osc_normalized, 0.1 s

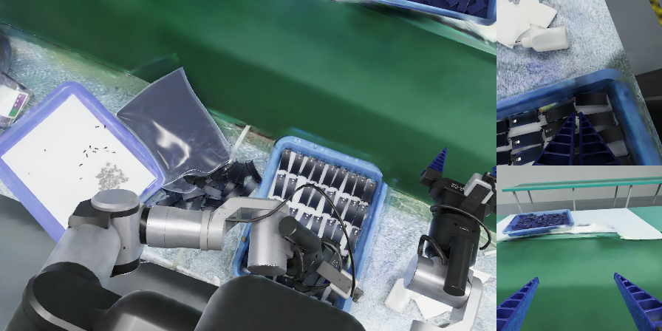R 543 -301 137, 97 -1 -24, -1 -100 -1, 103. L 225 -136 42, -4 -61 -79, -97 23 -12, 8. Camera 135 22 1155, 22 9 -97, 38 -93 0

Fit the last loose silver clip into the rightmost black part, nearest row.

[0.000, 0.000, 0.000, 0.000, 0.000, 0.000, -1.00, 0.003, -0.001, 0.001, 0.000, 0.000, 0.000, 0.94]
